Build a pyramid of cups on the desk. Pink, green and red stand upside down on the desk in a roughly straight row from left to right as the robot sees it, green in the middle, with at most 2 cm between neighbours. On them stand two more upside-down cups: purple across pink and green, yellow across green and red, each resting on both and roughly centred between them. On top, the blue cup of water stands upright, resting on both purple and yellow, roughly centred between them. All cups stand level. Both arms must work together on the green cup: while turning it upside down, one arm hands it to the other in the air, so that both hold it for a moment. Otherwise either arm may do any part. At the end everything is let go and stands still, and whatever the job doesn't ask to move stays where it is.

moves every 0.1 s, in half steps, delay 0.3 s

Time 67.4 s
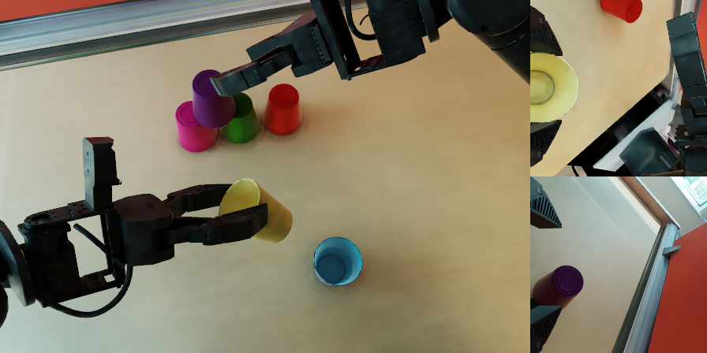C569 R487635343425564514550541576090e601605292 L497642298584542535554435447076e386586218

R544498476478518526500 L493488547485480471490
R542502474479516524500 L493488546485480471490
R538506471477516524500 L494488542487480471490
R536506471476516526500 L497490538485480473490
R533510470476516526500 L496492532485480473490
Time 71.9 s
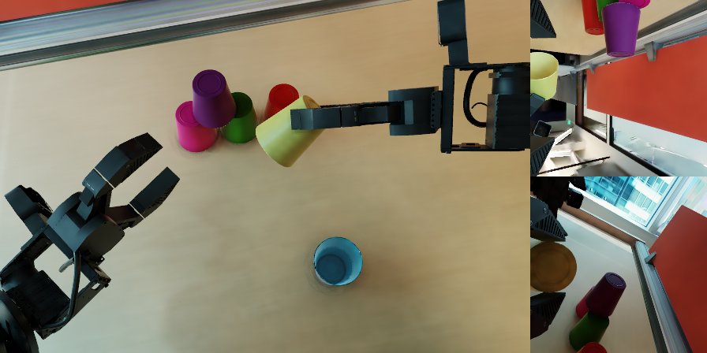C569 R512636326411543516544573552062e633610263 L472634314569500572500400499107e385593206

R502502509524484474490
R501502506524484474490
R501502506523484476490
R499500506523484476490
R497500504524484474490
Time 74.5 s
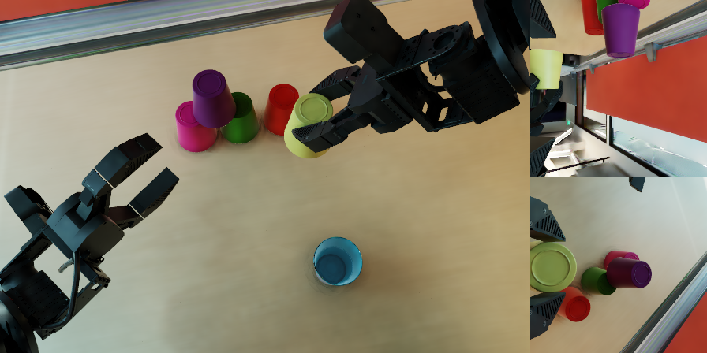C569 R514641329447582523540500592062e616599286 L472634314569500572500400500107e385593206

R462502549
R460504549
R460508549
R462516548
R464524546e464486517
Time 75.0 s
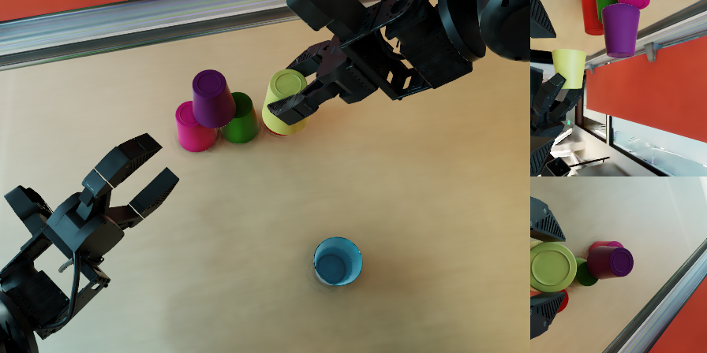C569 R505642340447582523540500592062e607596292 L472634314569500572500400500107e385593206

R470538537e471492511
R477548532
R484554517
R489554506
R494546499
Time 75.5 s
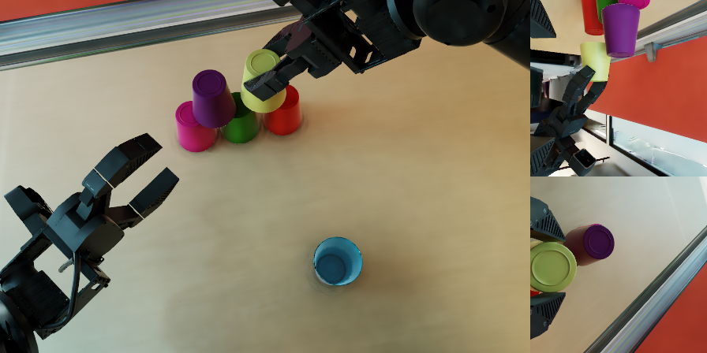C569 R497647352447581524540499592062e598595296 L472634314569500572500400500107e385593206

R496536497
R498522498
R499514496
R499508496
R498506498
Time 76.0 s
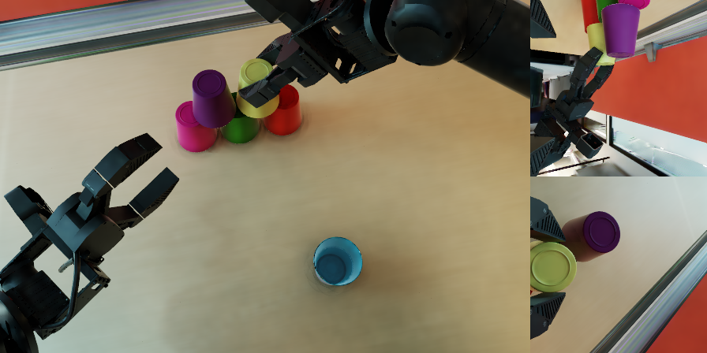C569 R495657354447582524540499592062e596598296 L472634314569500572500400500107e385593206

R498504498500500500515
R498502498498500500515
R499486496498500500513
R499470496500498500506
R507436483502500500533
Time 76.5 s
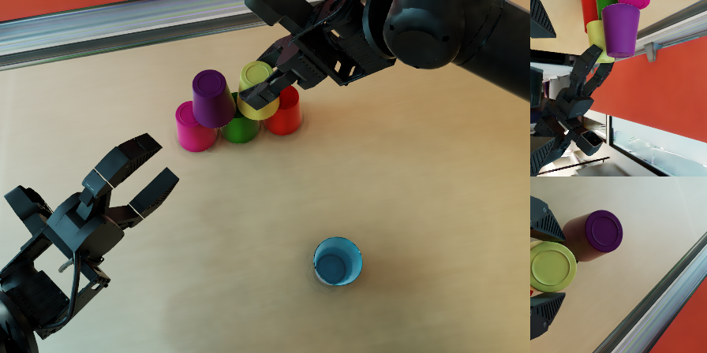C569 R495658354447582523540499592067e596598296 L472634314569500572500400500107e385593206

R518416463502500500532
R523424454502498502525
R529448449502498502510
R522476463
R522488460502498500500
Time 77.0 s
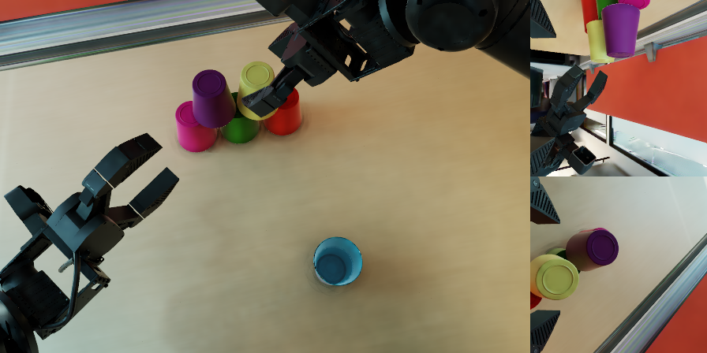C569 R497647347448582522539501592102e598595296 L472634314569500572500400500107e385593206

R527490444500496500500
R533494435
R533496437502496498500e550488475
R533502435500494498500e552488474
R535506438
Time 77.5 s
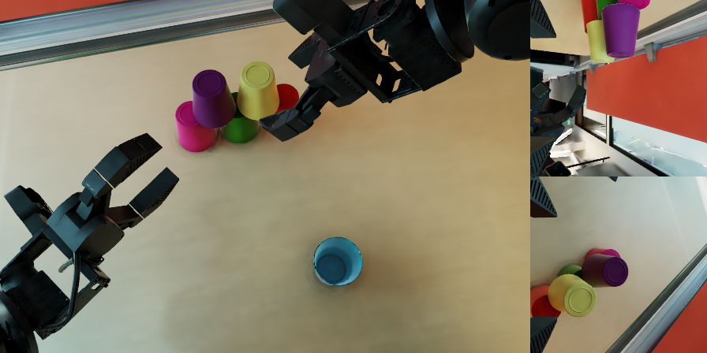C569 R503641335446582521538501593108e607594292 L472634314569500572500400500107e385593206

R534510440502496500500
R533514435500494500500
R533516435
R531516435500496500500
R533520435500496500500
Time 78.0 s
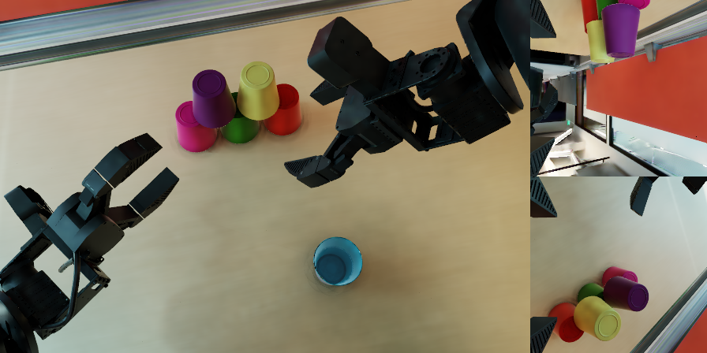C569 R511642319446582519534500594108e619593285 L472634314569500572500400500107e385593206

R533522435500494500500
R531524437
R533526437500496498500
R531530437500494498500
R531532439
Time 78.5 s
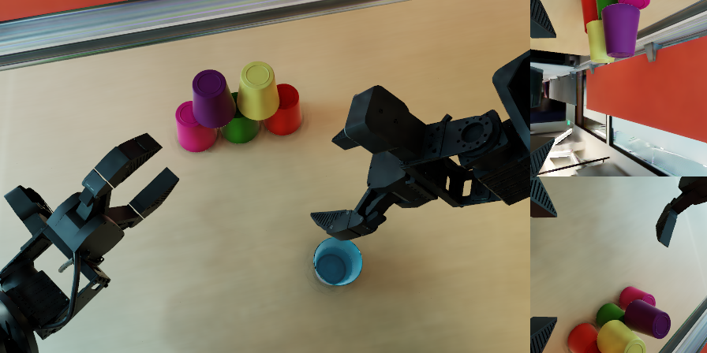C569 R519646303445582517530500595108e630592275 L472634314569500572500400500107e385593206

R520522461
R517524465498498500500
R517524465500496500500
R521528457
R511518474
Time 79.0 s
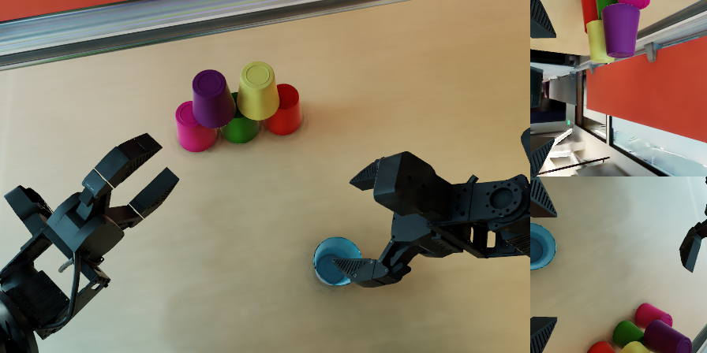C569 R525652291445582516527499596108e639589265 L472634314569500572500400500107e385593206

R508518481498498500500
R507518483
R510520480
R507516483498498500500
R507514487
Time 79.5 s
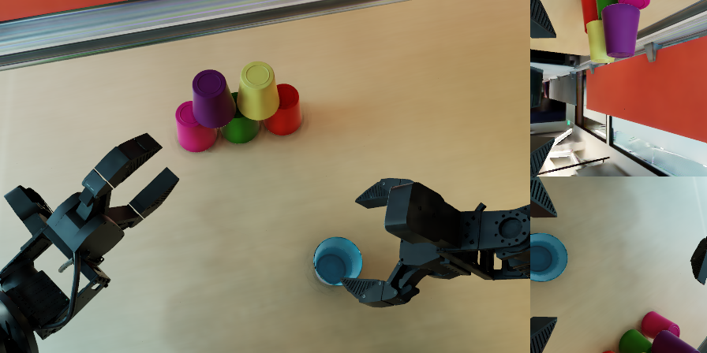C569 R528657285444581516525499597108e642587260 L472634314569500572500400500107e385593206

R504510489
R504512489498498500500
R504514493
R503514495
R501508494
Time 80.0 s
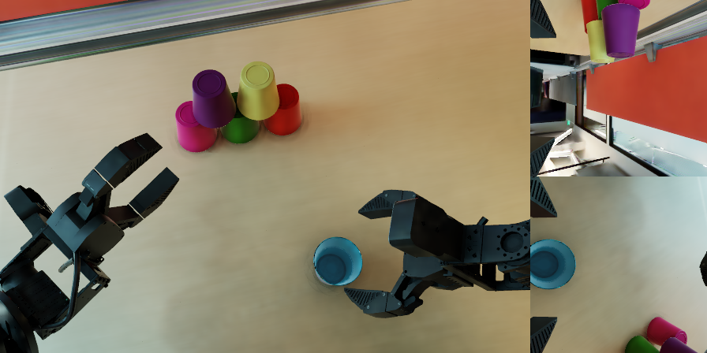C569 R529660282444582514524500597108e643586257 L472634314569500572500400500107e385593206

R501504496
hold
hold
R496510499
R494520501
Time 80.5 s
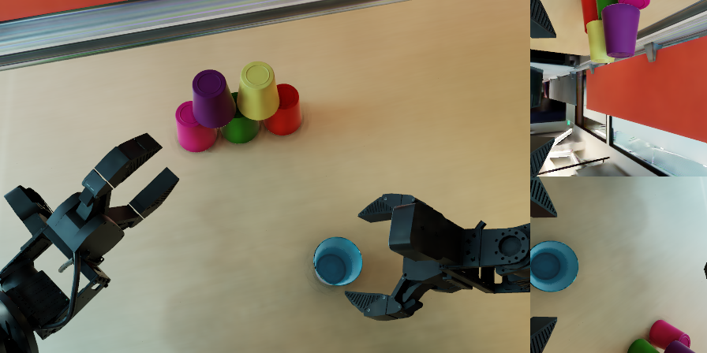C569 R529662281444582514524500597108e643587257 L472634314569500572500400500107e385593206

R487538502
R483552503
R482554498
R486550497
R490538498
R493530496
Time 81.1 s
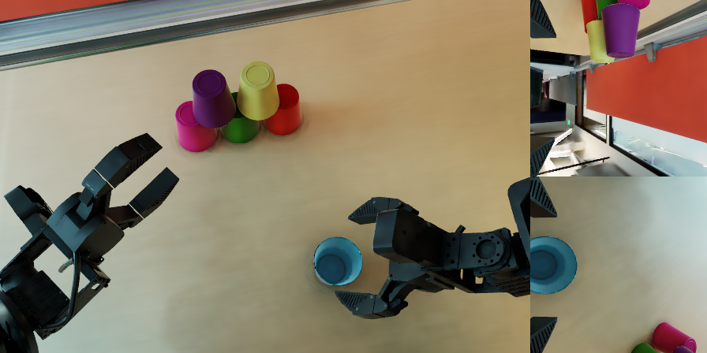C569 R526669282444582514524499597108e641592260 L472634314569500572500400500107e385593206

R494516499500500500460
R498510500500500500460
R500504502500500500461
R500502500500500500477
R500502500500500500489
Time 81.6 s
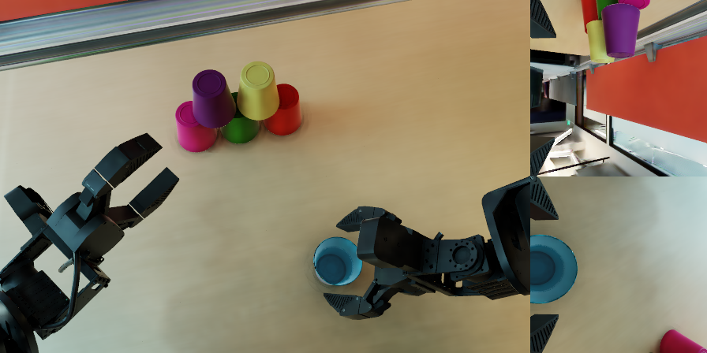C569 R524676282444582514523500597096e639598262 L472634314569500572500400500107e385593206

R500502500500500500489
R500486500498500500489
R500472500
R490430520502504500490
R481400535504508501490
R462386558508510502490
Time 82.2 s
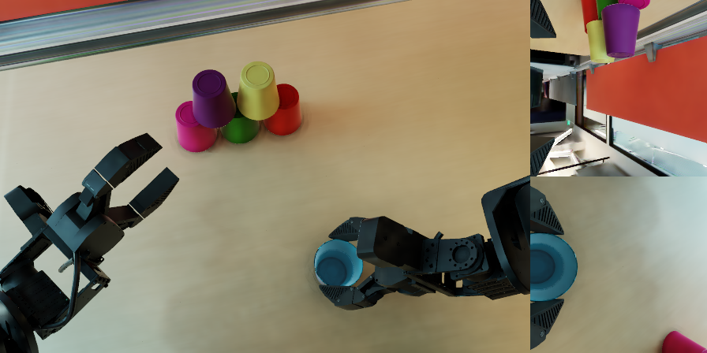C569 R524676281444582512524502597077e638598263 L472634314569500572500400500107e385593206

R456392569508514502490
R452402576507518504490e442516568
R453414574505518503490e438512563
R451426570504518503490
R454434568504518503490
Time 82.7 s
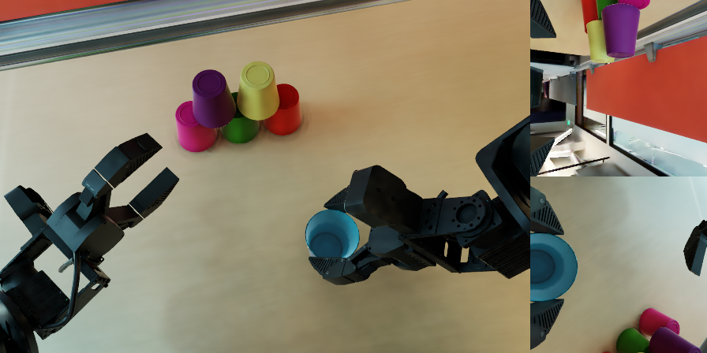C569 R519654290447583517533501594077e631596273 L472634314569500572500400500107e385593206

R455442564502518500490
R455446564502518500490
R457452563502516500490
R462458558502516500490
R471468541502512500490
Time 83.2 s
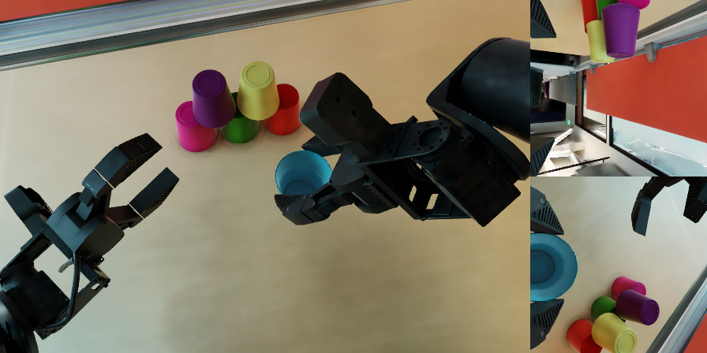C569 R508639306450582527548500588077e617596286 L472634314569500572500400500107e385593206

R477474532502510500490
R479478533502510500490
R480478531502510502490
R486484522500508500490
R490486518500508500490
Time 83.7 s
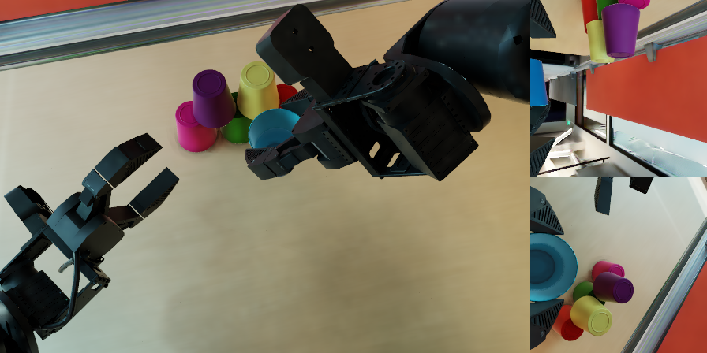C569 R500631317454582533558500581077e607592293 L472634314569500572500400500107e385593206

R489488516502508500490
R491490516502508500490
R491490513500508500490
R493490513500508500490
R492490511502506500490
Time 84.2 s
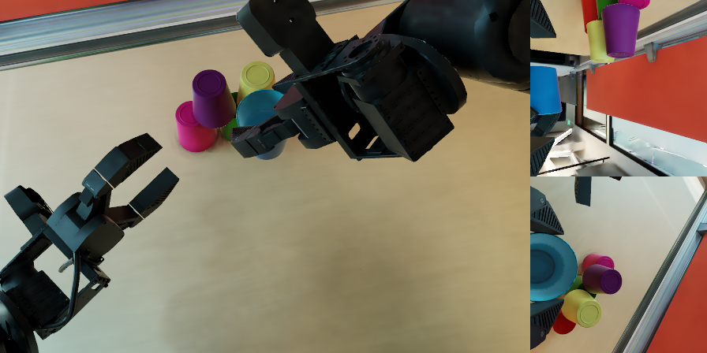C569 R497628322456582537564500577077e602591296 L472634314569500572500400500107e385593206

R494492511502506500490
R496494509e498484502
R499494506e502484500
R501494504
R502496502
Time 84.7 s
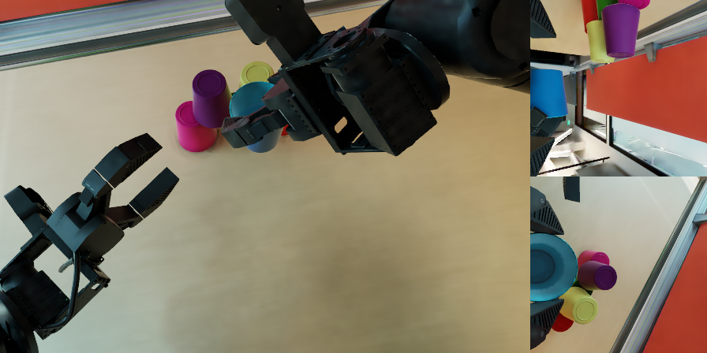C569 R495627324458582539568500573077e599590297 L472634314569500572500400500107e385593206

hold
R500496502
hold
hold
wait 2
R496500509
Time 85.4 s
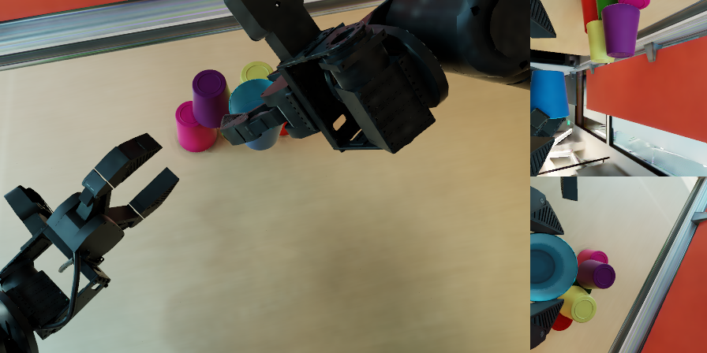C569 R495626325458582540568500573077e599588297 L472634314569500572500400500107e385593206

R492500519
R484500538
R478500551
R477500557
R478500557
R478502557
R478504557
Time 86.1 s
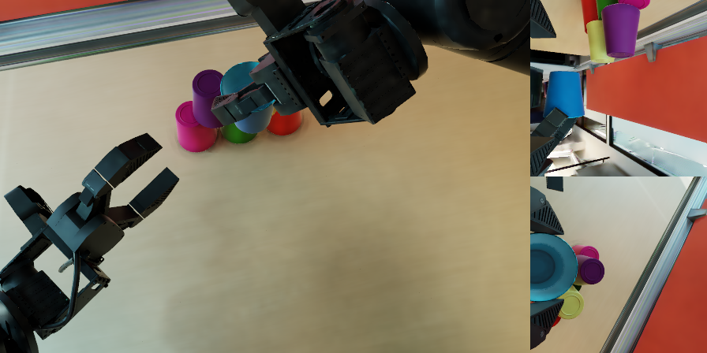C569 R492626333458582540568500573077e595587298 L472634314569500572500400500107e385593206

R479510555
R481516555
R485524544
R489530533
R493532517
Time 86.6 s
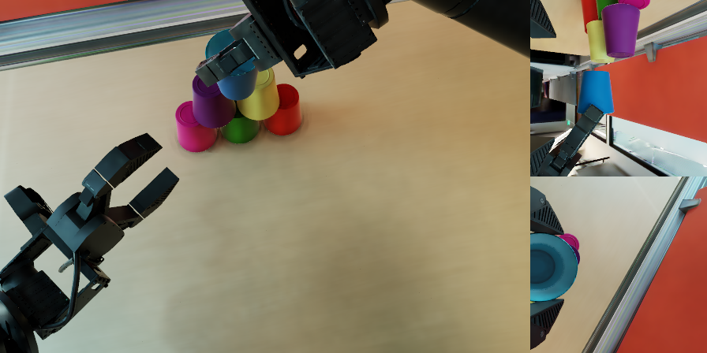C569 R486627347458582540568499573077e587585300 L472634314569500572500400500107e385593206

R497532505
R498522500
R500512500
R500506498
R500504498
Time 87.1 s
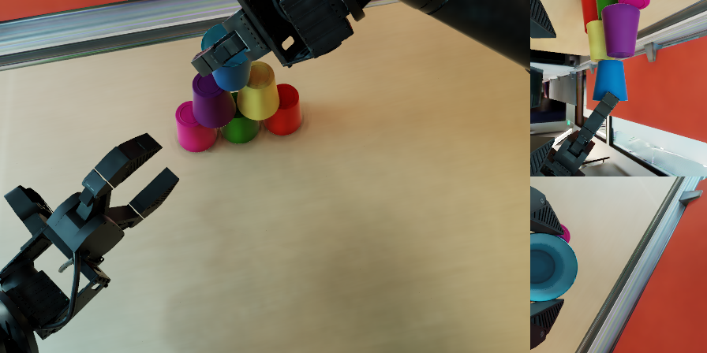C569 R484633353458582540568499573077e583587301 L472634314569500572500400500107e385593206

R500504500498500500532
R500504500498500500532
R500502498498500500527
R500502498500500500512
hold
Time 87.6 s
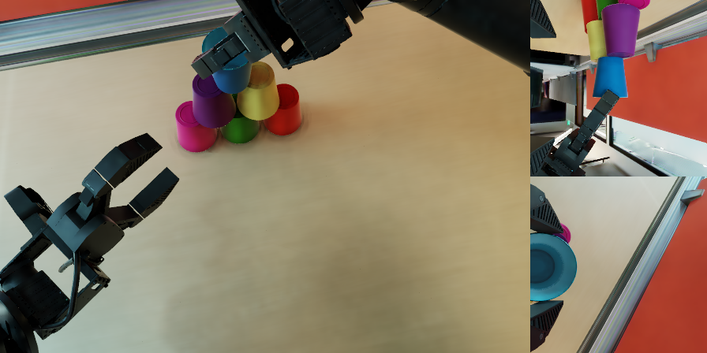C569 R484634354458582540569499573088e583587301 L472634314569500572500400500107e385593206

hold
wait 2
R507490493
R515476487
R530450473
R543430466
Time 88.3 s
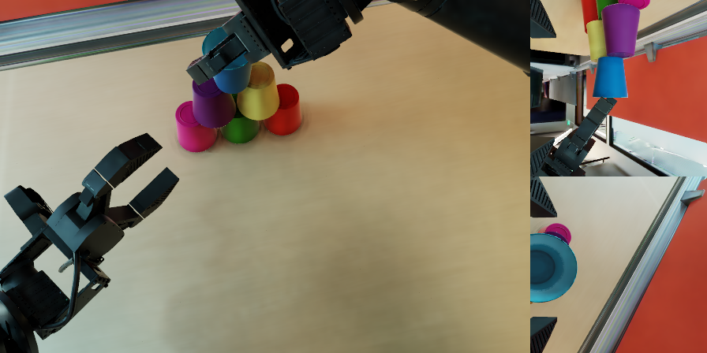C569 R484634353458582540569500573108e584587300 L472634314569500572500400500107e385593206

R543428468
R538436473e534484493
R526444481e521486496
R517448487
R507462493
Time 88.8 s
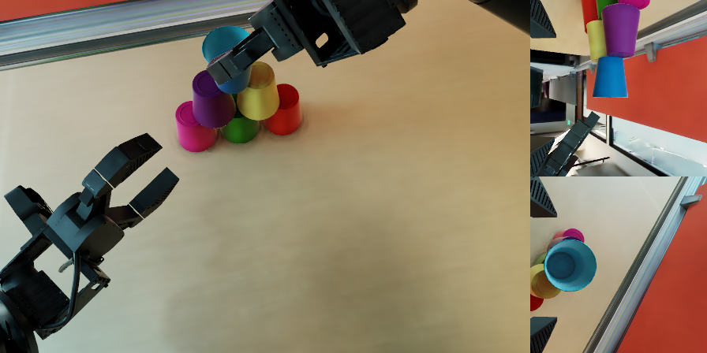C569 R493623346459582539569500573108e591583299 L472634314569500572500400500107e385593206

R502472498
R500486500
R500492500
hold
hold
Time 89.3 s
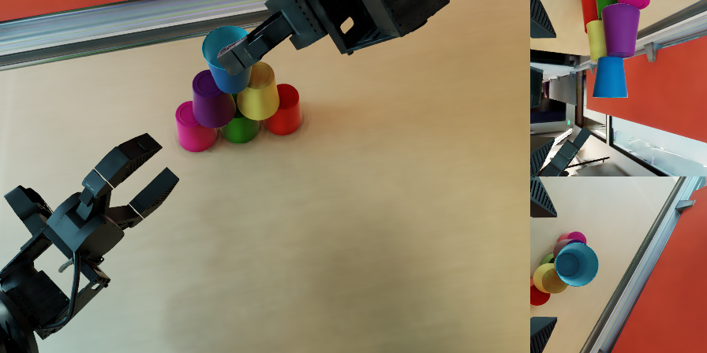C569 R496614343458582539569500573108e594580299 L472634314569500572500400500107e385593206

hold
hold
hold
hold
hold
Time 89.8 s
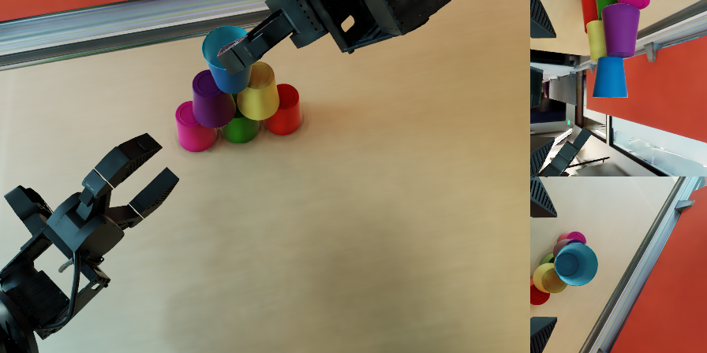C569 R497614343458582540569500573108e594580299 L472634314569500572500400500107e385593206

hold
hold
hold
hold
hold
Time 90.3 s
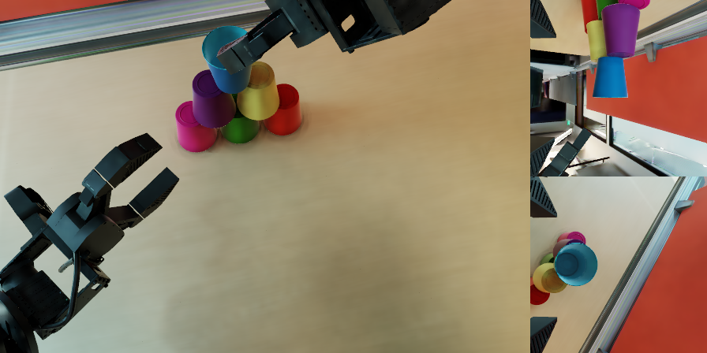C569 R497613343458582540569500573108e594579299 L472634314569500572500400500107e385593206

hold
hold
hold
hold
hold
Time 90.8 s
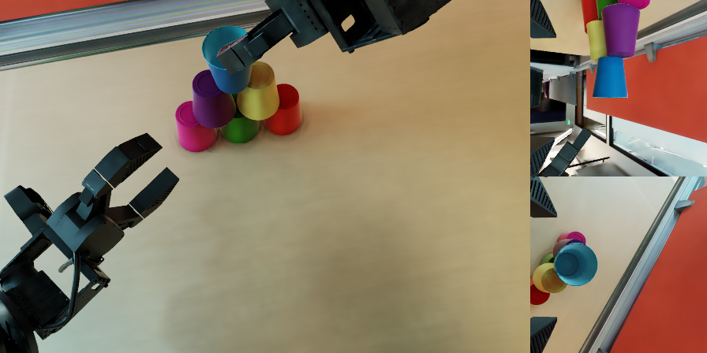C569 R497613343458582540569500573108e594579299 L472634314569500572500400500107e385593206

done
